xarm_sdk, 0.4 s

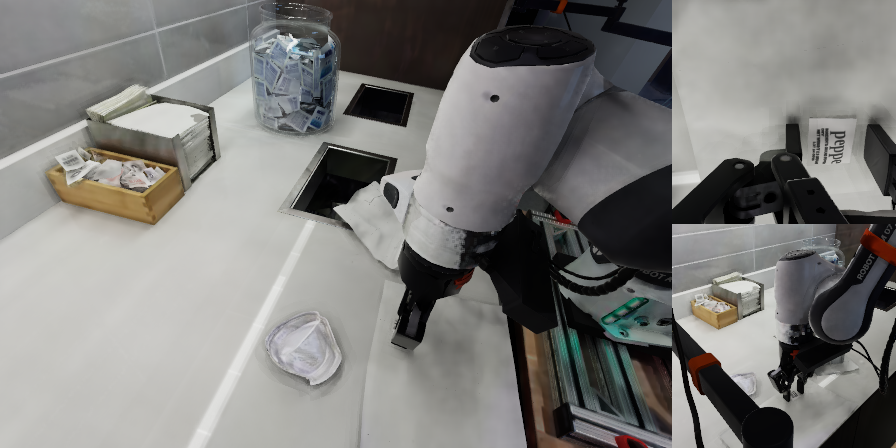R 330 239 13, 0 0 -100, 7 100 -1, 40. Camera 380 499 396, 17 -72 -67, -94 -32 10
arm.set_servo_cartesian([330.2, 238.7, 12.9, -179.7, -0.2, 176.0])
arm.set_gripper_position(389)

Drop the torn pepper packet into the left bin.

arm.set_servo_cartesian([330.2, 238.7, 12.7, -179.8, -0.1, 176.0])
arm.set_gripper_position(368)
